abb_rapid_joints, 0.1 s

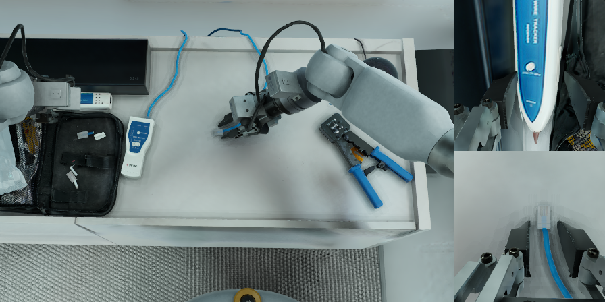R joints 8 67 -71 59 42 2 -54, 499 60 10, -16 68 -72, 97 24 1, 28. L joints -47 -40 121 -81 -34 9 28, 553 421 27, 29 1 -96, -96 -1 -29, 46. Camera 156 47 1091, 27 0 -96, 2 -100 0
T_ROB_R: MoveAbsJ [8.4,66.7,-71.3,59.4,41.7,2.2,-54.0], vmax, fine, tool0;
T_ROB_R: g_MoveTo 27.8;
T_ROB_L: MoveAbsJ [-46.7,-40.4,121.2,-81.1,-34.3,8.8,28.2], vmax, fine, tool0;
T_ROB_L: g_MoveTo 46.5;

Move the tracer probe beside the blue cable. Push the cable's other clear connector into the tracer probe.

T_ROB_R: MoveAbsJ [8.4,66.7,-71.3,59.4,41.7,2.2,-53.9], vmax, fine, tool0;
T_ROB_R: g_MoveTo 0.0;
T_ROB_L: MoveAbsJ [-46.5,-40.5,121.1,-81.0,-34.4,8.8,28.1], vmax, fine, tool0;
T_ROB_L: g_MoveTo 2.1;
